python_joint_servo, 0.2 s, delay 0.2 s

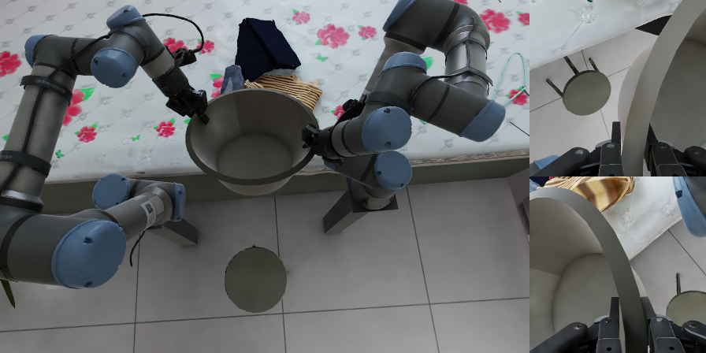R joints 58 -40 -116 -121 66 191, 37 -159 342, 32 29 -90, -59 -68 -43, 20. L joints -101 -64 -114 -112 63 10, 166 132 303, -38 -39 -84, -19 -86 48, 20. Camera -288 -22 1106, 32 -1 -95, -8 -100 -1
right.servo_j([1.016, -0.701, -2.028, -2.112, 1.148, 3.331])
right.gripper.move(0.020)
left.servo_j([-1.757, -1.114, -1.991, -1.957, 1.105, 0.179])
left.gripper.move(0.020)

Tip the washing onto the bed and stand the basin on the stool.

right.servo_j([1.139, -0.757, -2.031, -2.186, 1.146, 3.466])
right.gripper.move(0.000)
left.servo_j([-1.783, -1.014, -2.056, -1.900, 1.104, 0.150])
left.gripper.move(0.000)
